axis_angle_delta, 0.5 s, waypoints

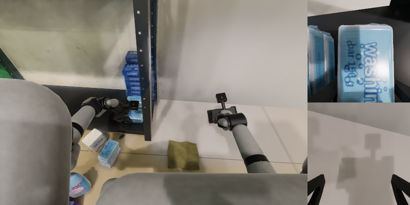R 584 -287 30, 73 -13 -68, 3 -97 22, 89. L 559 179 26, 12 -52 -85, -98 10 -20, 52. Base. Camera 64 58 662, 69 0 -73, 1 -100 0

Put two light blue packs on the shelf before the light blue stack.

right position: 0.0 0.0 0.0; rotation: -0.67 -0.61 0.43 0.1
left position: 0.3 -0.3 0.0; rotation: 0.00 -0.88 -0.48 0.9; gripper: 6.7
base: 0.0 0.0 0.0
